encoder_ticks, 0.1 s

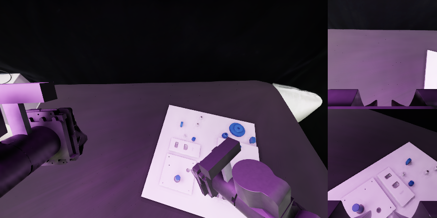R joints 35 70 37 -4 0 1, 276 -58 99, 66 46 -60, 56 -83 -1, 37. L joints -1 72 72 -42 -1 0, 335 248 232, 74 0 -67, 0 -100 0, 25. Camera 208 49 547, 54 -3 -84, -5 -100 0
2446,2845,2467,2007,2050,2058,37,2040,2863,2865,1570,2039,2044,25

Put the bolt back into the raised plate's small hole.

2512,2886,2501,2054,2051,2054,37,2040,2863,2865,1570,2039,2044,25
